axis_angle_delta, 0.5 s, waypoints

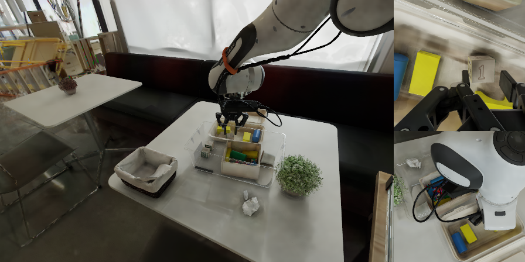R 631 -141 46, 1 9 -100, 79 62 6, 43. Camera 270 473 542, 56 -61 -56, -77 -64 -7

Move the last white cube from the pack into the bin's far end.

position: 0.3 0.0 -1.8; rotation: 0.23 0.21 0.95 0.1; gripper: 4.3
